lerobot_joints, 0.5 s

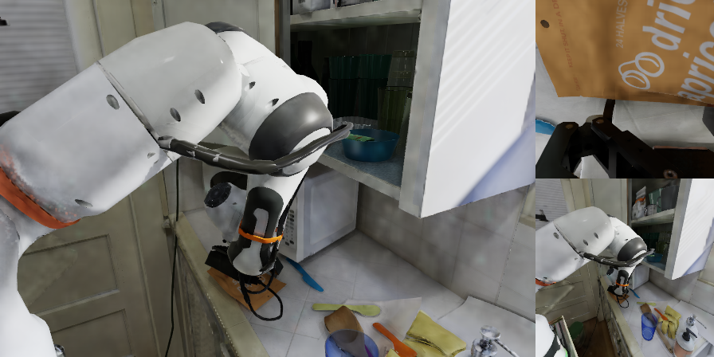R joints -20 60 37 -108 -125 155 106, 595 229 7, 49 11 -87, -14 99 5, 82. Camera 15 -377 605, 66 66 -36, 70 -71 -2
{"j1.pos": -20.1, "j2.pos": 60.4, "j3.pos": 36.8, "j4.pos": -107.8, "j5.pos": -125.0, "j6.pos": 154.7, "j7.pos": 105.9, "grip.pos": 94}

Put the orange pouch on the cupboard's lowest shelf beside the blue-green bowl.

{"j1.pos": -21.6, "j2.pos": 59.0, "j3.pos": 38.1, "j4.pos": -112.5, "j5.pos": -131.5, "j6.pos": 152.0, "j7.pos": 112.7, "grip.pos": 93}
